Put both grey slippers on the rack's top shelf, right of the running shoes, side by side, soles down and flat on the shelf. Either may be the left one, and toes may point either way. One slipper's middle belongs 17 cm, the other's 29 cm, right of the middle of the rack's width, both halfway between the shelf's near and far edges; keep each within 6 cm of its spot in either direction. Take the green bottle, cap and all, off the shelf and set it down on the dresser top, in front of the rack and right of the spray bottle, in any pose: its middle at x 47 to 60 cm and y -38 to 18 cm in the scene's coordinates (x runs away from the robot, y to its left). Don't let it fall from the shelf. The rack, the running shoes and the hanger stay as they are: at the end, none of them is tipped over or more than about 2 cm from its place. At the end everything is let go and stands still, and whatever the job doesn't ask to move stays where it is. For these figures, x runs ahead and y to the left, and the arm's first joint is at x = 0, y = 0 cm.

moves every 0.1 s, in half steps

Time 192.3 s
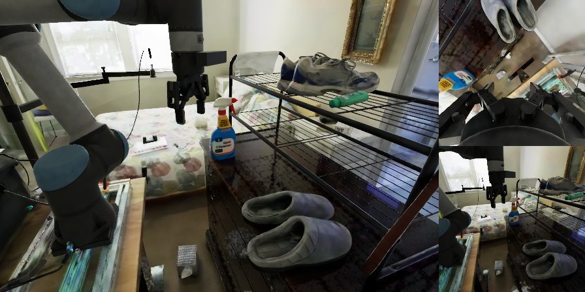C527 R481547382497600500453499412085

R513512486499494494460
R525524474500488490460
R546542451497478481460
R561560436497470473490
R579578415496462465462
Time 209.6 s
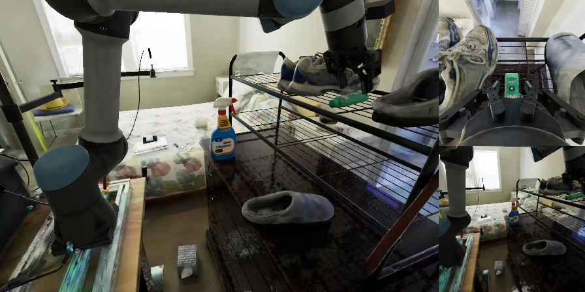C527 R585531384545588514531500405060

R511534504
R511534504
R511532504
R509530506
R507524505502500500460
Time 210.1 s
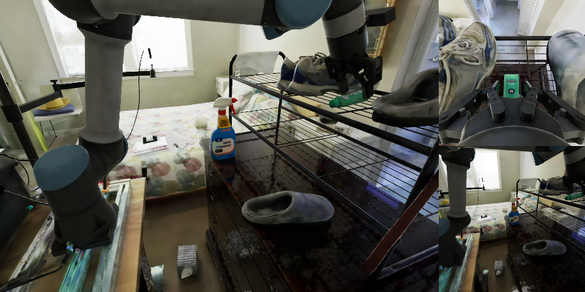C527 R586534384545588514530500405060

R503520505502500500460
R501516504502500500460
R502514502
R502512502500500502460
R500512502500500502464
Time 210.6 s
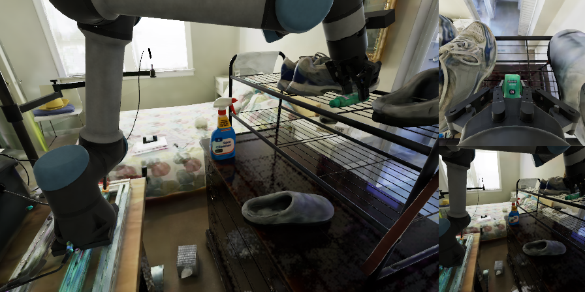C527 R587535385546588515530500405036

R500512502500500502464
R500512502500500502464
R500512502
R500512500
R500512500
R500512500
R500484502
R502456502
R502456502
R502462500
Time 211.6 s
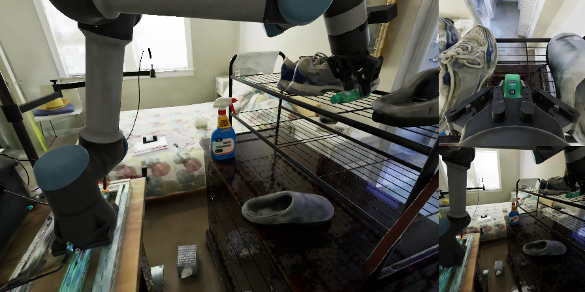C527 R587532385545588515530500405036

R502476500
R500486500
R500494500
hold
hold
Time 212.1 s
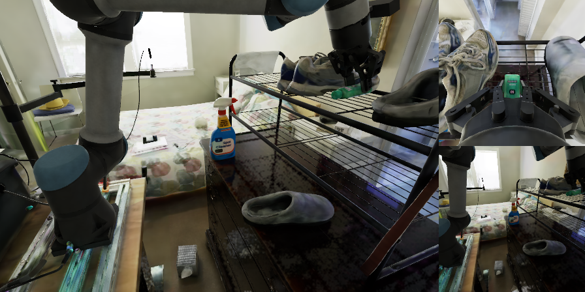C527 R587530385545588515530500405036

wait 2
R481492494
R459486488
R425484478500502502490
R394484470
R356488463500504502490
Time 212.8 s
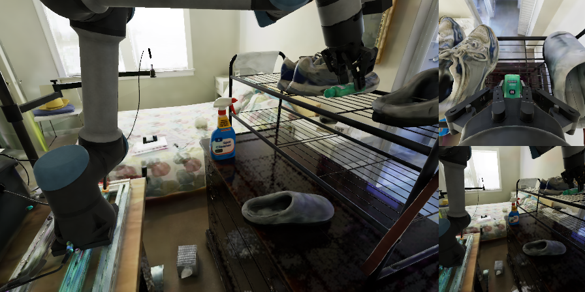C527 R580528383544589514530500405036

R329492458500506502490
R311496455500506502490
R301498453500506502490
R308512459499506504490
R317526466499506504490
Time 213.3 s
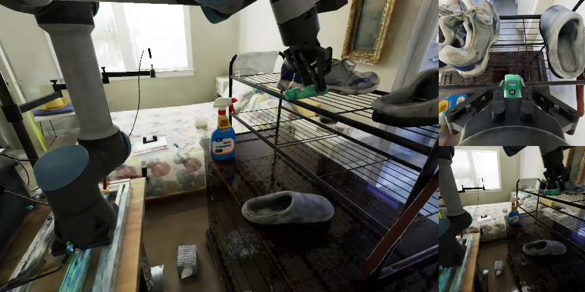C527 R553528376543589512527500404036

R340556485499506504490
R362580499499506504490
R396616522499506504490
R424644539499506504490
R447670553499506504490
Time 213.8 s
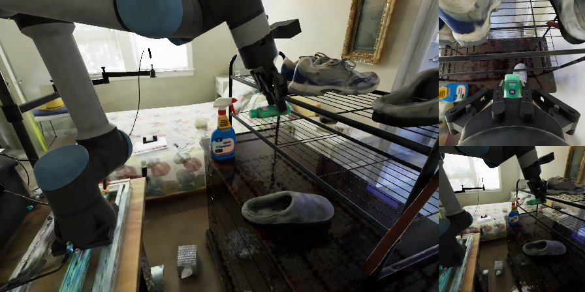C527 R534541377541591510524500403036

R463686566499506504490
R472694572500506502490
R478700575499506504490
R482700576499506504490
R482700576499506504490
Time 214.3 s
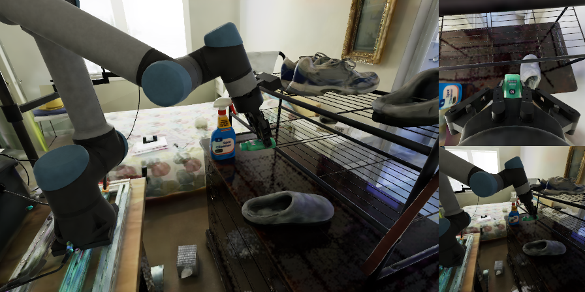C527 R531570387540591509521500402036

R487690571499506504490
R490682567499506504490
R498666555
R506652546
R514634535
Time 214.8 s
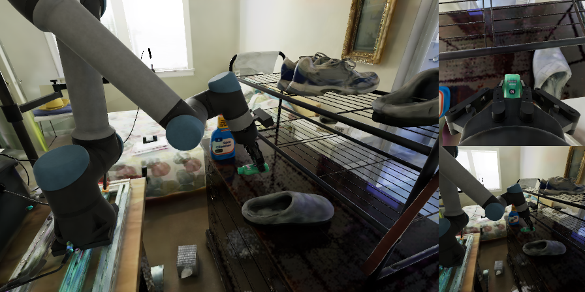C527 R531596396538592507519500402036

R522620526
R523600518
R522586514
R519566510
R515552507
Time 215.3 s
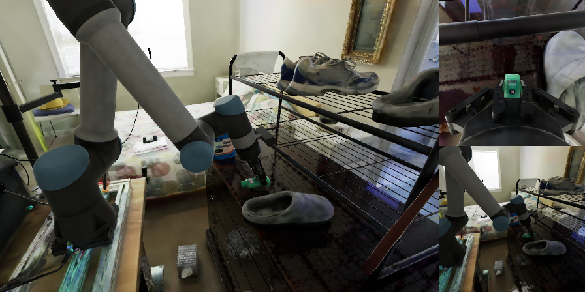C527 R534611399538592507519500402036

R511534504
R508520503
R504510503
R502504500
hold
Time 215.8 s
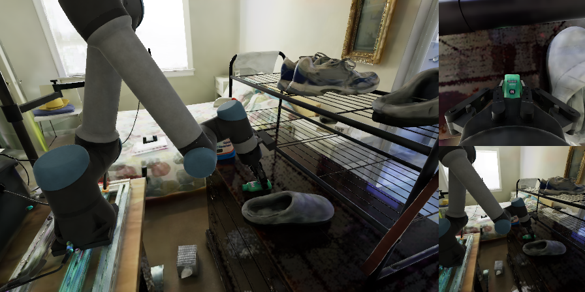C527 R535614400538592507519500402036

hold
hold
R500500500500500498519
R500500500500500500519
R498500500500500500519
R498502500500500500519
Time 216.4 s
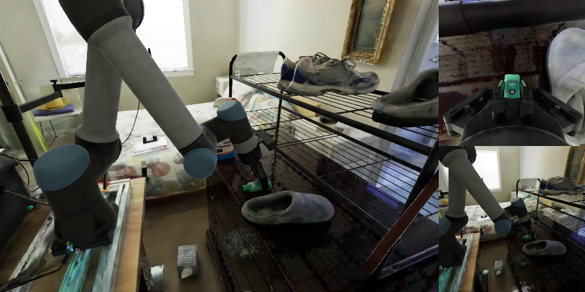C527 R535614400538592507519500402047

R498502500500500500515
hold
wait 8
R494484499
R488470498
R476442496
